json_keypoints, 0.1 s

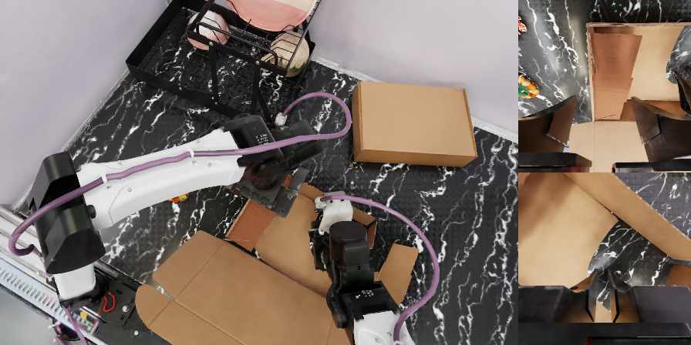R 311 -85 20, 55 39 -74, 59 -81 1, 15. L 313 71 91, 16 1 -99, -2 -100 -1, 85. Camera 146 -20 750, 31 17 -94, 45 -89 -1
{"right": {"points": [245.0, -131.5, 109.2, 300.4, -70.9, 20.0, 321.1, -99.2, 20.5]}, "left": {"points": [294.0, 70.6, 209.8, 312.1, 18.7, 90.8, 314.1, 124.1, 91.8]}}

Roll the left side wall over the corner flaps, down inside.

{"right": {"points": [241.8, -131.3, 107.5, 294.2, -70.7, 16.3, 315.5, -99.4, 16.5]}, "left": {"points": [293.0, 70.4, 209.8, 310.9, 18.2, 90.9, 313.4, 123.8, 91.8]}}
